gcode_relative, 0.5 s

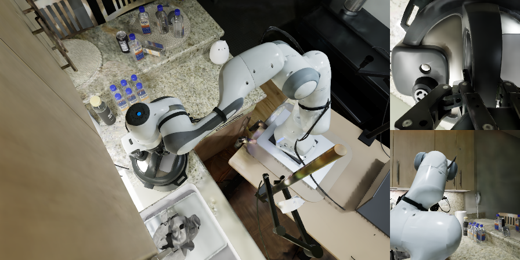R 341 586 535, 0 0 -100, -89 -46 0, 30. Camera 22 690 1454, 28 -28 -92, -72 -69 0

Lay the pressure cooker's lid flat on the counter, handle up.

G91 G1 X-0.1 Y0.0 Z0.1 A0.0 B0.0 C0.0 S0.0
